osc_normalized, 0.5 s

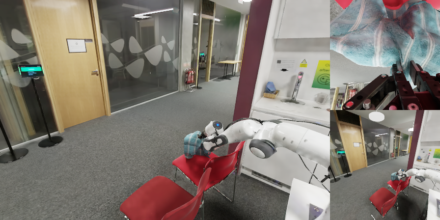R 817 -386 736, 54 -44 -71, 61 79 -3, 17. Camera 228 782 1498, 61 -70 -37, -76 -65 -1

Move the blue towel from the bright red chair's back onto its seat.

[-0.144, 0.192, -0.312, 0.149, 0.180, -0.002, 1.00]
